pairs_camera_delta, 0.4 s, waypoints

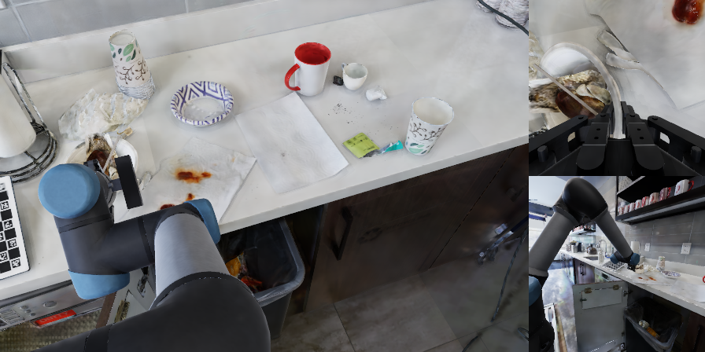R -322 36 872, -18 6 98, 26 97 -1, 7. Camera 759, 0 -61 -80

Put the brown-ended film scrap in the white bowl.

position x=+1 y=+1 z=-28 rotation rx=+0.1 ry=+0.0 rz=+0.0 grip=-7
